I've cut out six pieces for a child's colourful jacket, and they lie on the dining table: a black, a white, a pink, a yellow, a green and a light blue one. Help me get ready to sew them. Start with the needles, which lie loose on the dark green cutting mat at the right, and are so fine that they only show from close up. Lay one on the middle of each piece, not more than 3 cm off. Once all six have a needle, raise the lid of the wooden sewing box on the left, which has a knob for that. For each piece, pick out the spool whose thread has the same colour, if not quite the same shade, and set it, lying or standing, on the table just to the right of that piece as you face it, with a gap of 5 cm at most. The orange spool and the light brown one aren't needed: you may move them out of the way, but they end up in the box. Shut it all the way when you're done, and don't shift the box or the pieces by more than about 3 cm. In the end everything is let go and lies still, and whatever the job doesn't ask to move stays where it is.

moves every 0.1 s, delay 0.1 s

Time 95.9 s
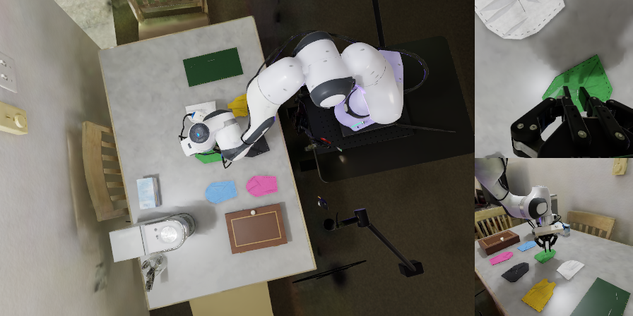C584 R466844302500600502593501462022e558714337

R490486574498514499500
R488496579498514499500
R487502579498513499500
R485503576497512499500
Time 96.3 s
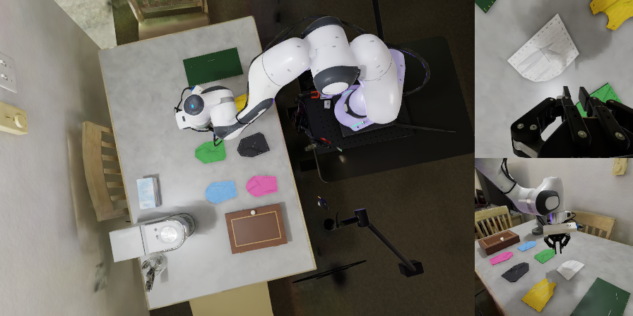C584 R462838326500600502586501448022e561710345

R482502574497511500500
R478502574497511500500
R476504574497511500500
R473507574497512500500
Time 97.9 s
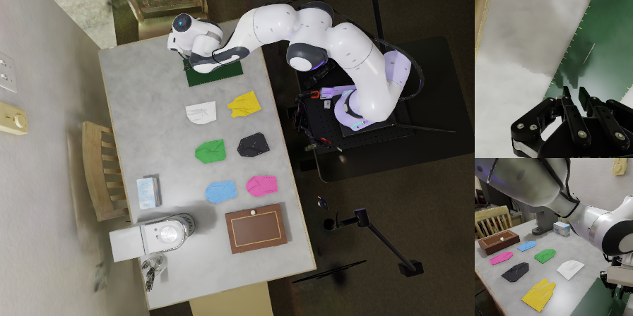C584 R451850398501600501560500420022e554732370

R488507497
R490508497
R491509497
R493507499
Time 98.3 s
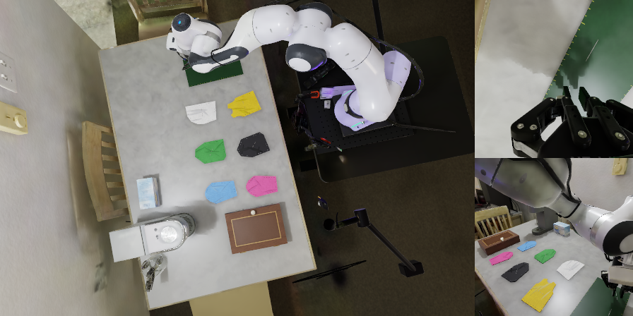C584 R449850398500600500561500421022e553733370

R496504501
R498500502
R500498502
R501497501
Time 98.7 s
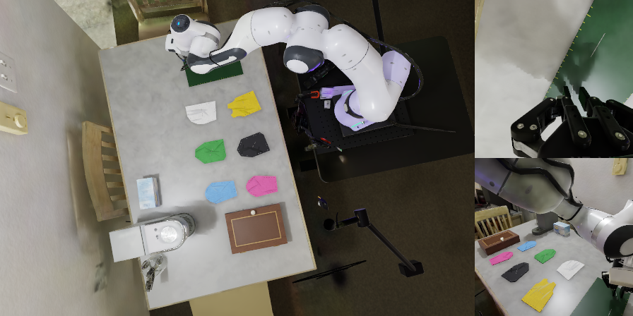C584 R447852398500600499561500421022e552736370

R502498500
R502499500
R503499500
R503499500
R502499499
R502499499
R502499499
R502499499
R502499499
R502499499
R502499499
R502499499
R502498500
R501498500
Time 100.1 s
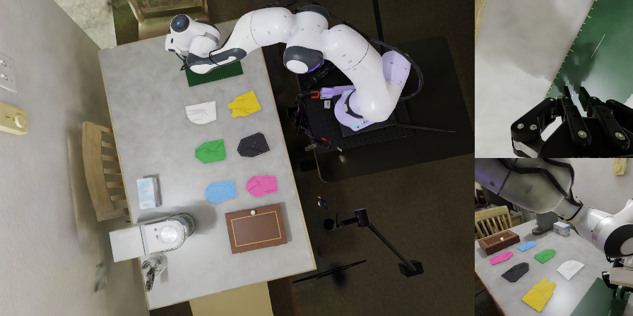C584 R447852398500600500561500421022e552736369

hold
hold
hold
hold
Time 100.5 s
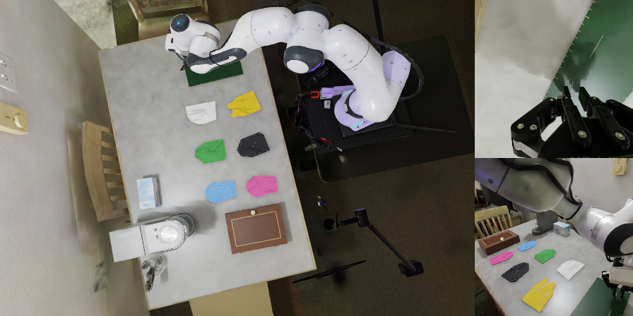C584 R447852398500600500561500421022e552736369

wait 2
R501503501
R503506501
R502510501
R501513501
R498511501
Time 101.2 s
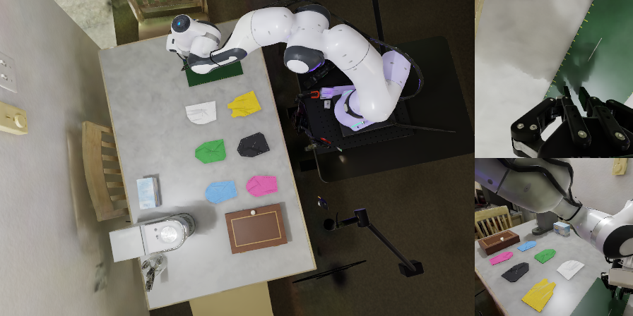C584 R449853398501600500561499421022e552735369

R496509501
R495507501500500501478
R494506501500500502478
R494506501500500502481
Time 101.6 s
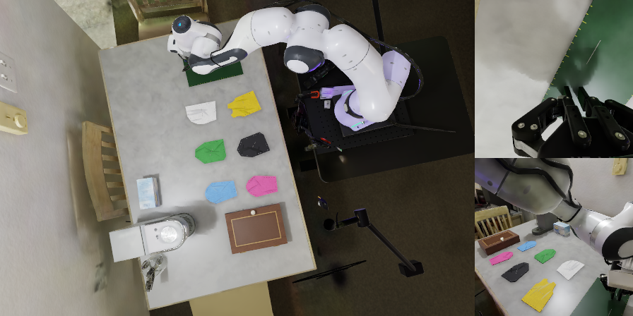C584 R450854398502600500561499421014e552736369

R494506501500500501490
R495505501
R496505501
R496505501
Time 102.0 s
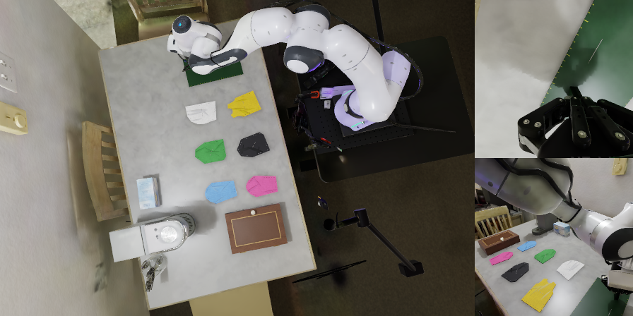C584 R449854398501600500561499421001e552736369

R497505500
R498505500
R499505499
R500505499
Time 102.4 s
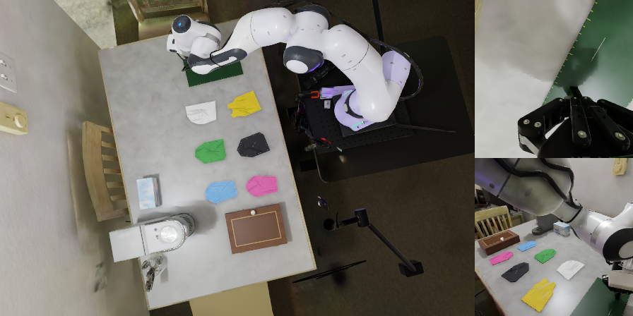C584 R448854398500600500561500421001e552736369

R500505499
R500505499
R500505499
R500505499
R500505499
R500505499
R500505499
R500505499
R502494496
R503483493
R510467481
R516451469
R530450448
R544455432
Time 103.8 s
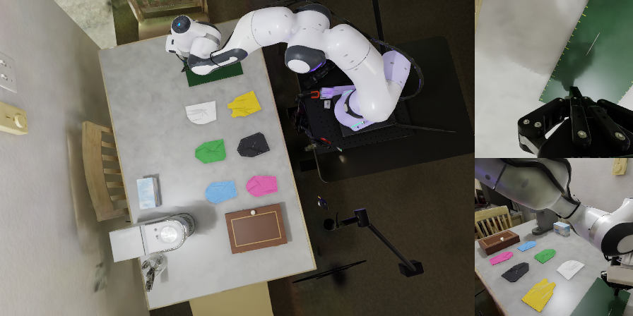C584 R448848393499600499562500421001e554730367

R555468420
R563478416
R567484418
R568486421
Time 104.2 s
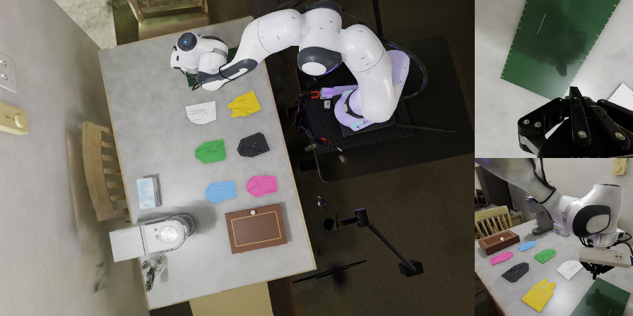C584 R456843372500600499562499422001e558718361

R567486423
R565485424
R564484425
R562484426
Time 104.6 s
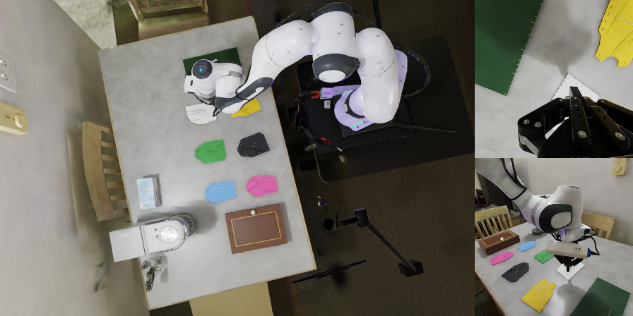C584 R471844348501600498562498422001e564707352

R561484428
R560485429
R559486430
R558486430503500501500
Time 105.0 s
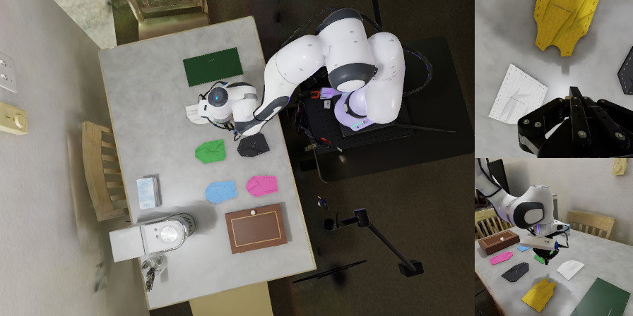C584 R485843323501600497562497421001e570701343

R557487431503500501500
R556487432503500501500
R554487433503500501500
R553488434503500501500
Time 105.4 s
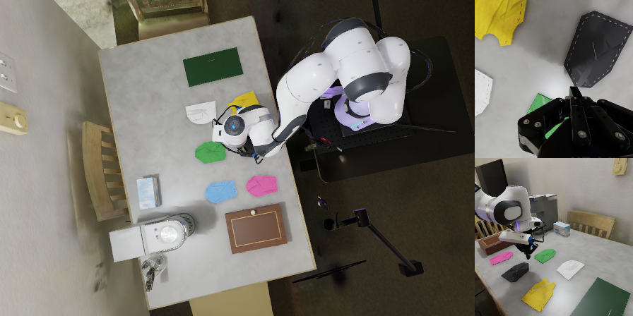C584 R499843299502600497562497421001e575697334

R552489435503501502500
R551490435503501502500
R550496436503500502500
R548501437503500502500
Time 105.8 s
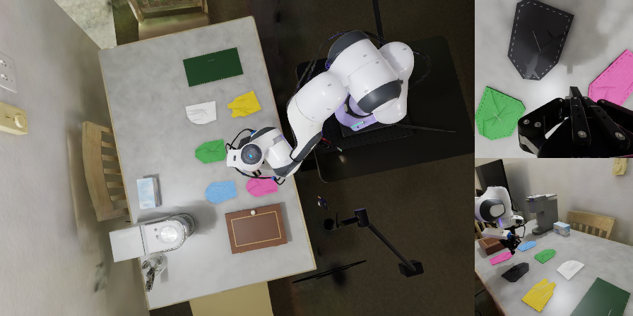C584 R513842276502600497562497421001e579696326

R539514450503500502500
R531526462
R518531480
R507531492
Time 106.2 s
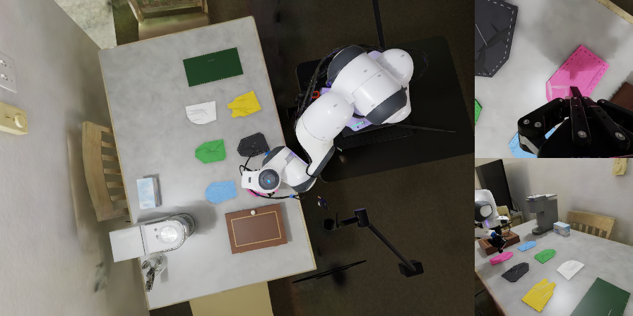C584 R526846258501600498562498422001e580697319

R499521500
R496510502
R496502502
R497497502
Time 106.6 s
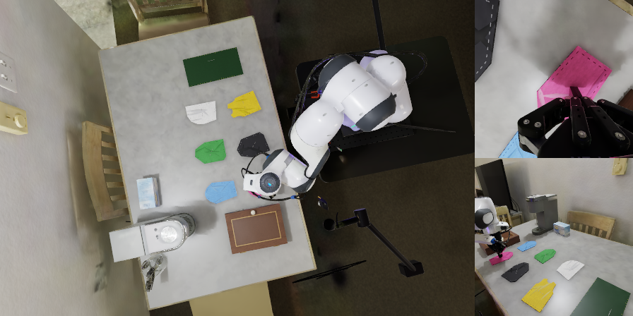C584 R527853257502600498561498421001e575701315

R499496502
R501496502
R501496503
R501496503
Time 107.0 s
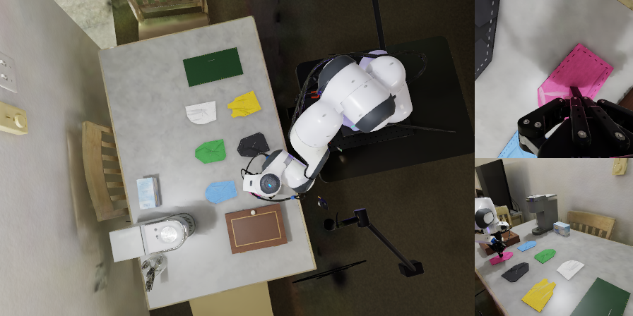C584 R526854256500600499562499421001e575702315

R501496504
R501496504
R501497504
R502498503
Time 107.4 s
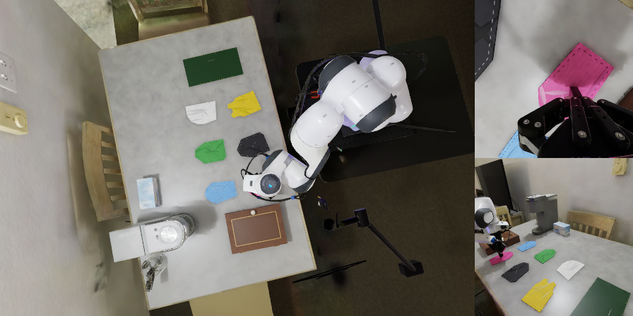C584 R526853257500600499562500421001e576701315

R503499502
R503500502
R503500501
R502500501
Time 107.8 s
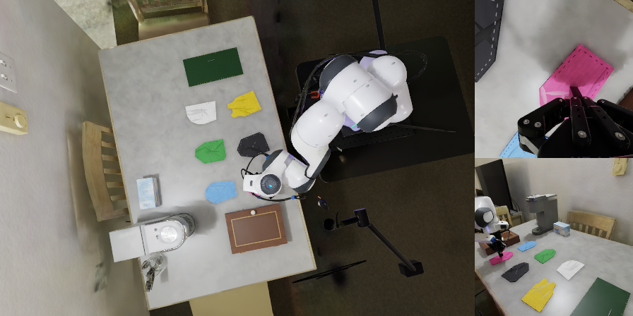C584 R526853257500600500562500421001e576701315

hold
hold
hold
hold
R500500499500500500522
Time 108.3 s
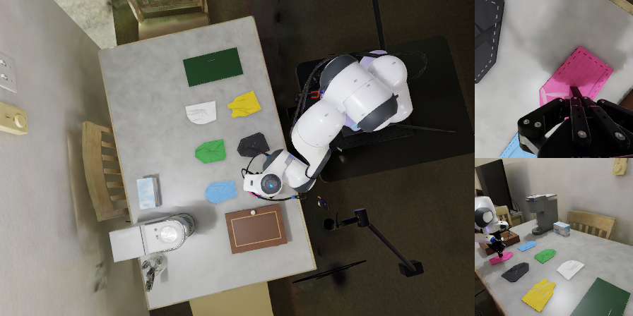C584 R526852258500600500562500421001e576701315

R500500499500500500522
R498490503500501500519
R497480506500502500510
R492466520500503499500
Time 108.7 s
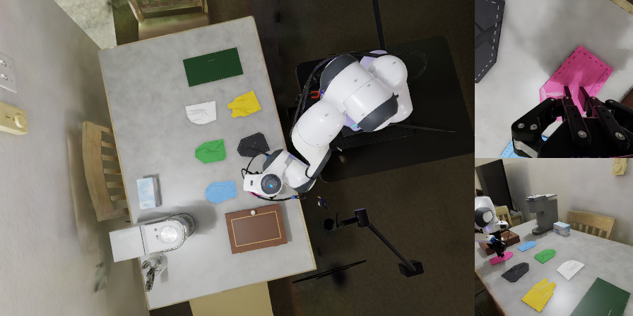C584 R526852258500600500562501421021e577700316

R488457532499505499500
R482462553499505499500
R477471568499505499500
R476484578499505499500
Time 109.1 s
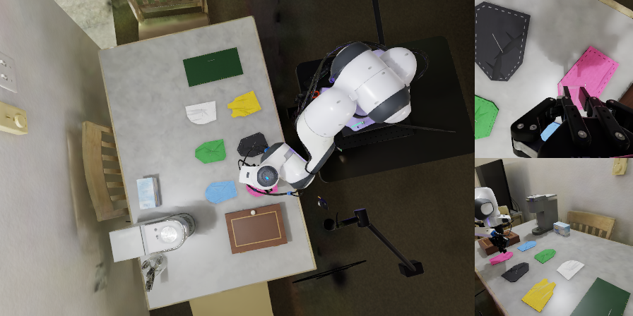C584 R521842267499600501556502417022e582695321

R475493580498505498500
R474499579498504499500
R472500578498504499500
R471501576498504500500
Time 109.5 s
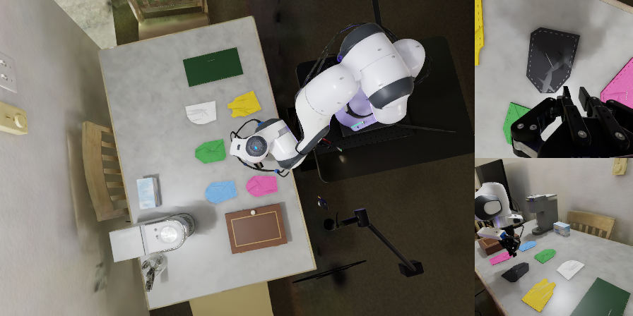C584 R511839295500600502549502413022e584691331

R469500575497504500500
R468500574497504500500
R466500574497504500500
R464501574498504501500
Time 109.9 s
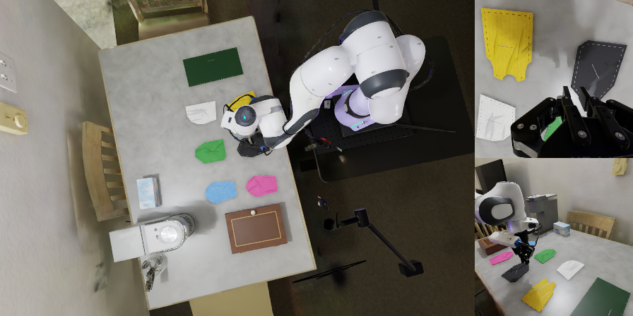C584 R504838316500600502544502410022e584691337

R463502574498504500500
R462505574498504499500
R461508574497504499500
R459510574497504499500
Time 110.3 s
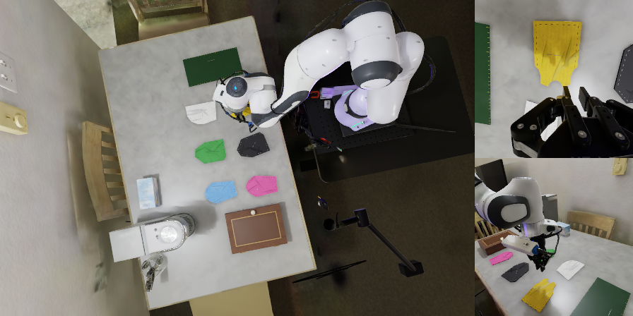C584 R496836340499600503538503408022e582692344

R459512575497504499500
R458513575497504499500
R458513576497504499500
R457514576496504499500
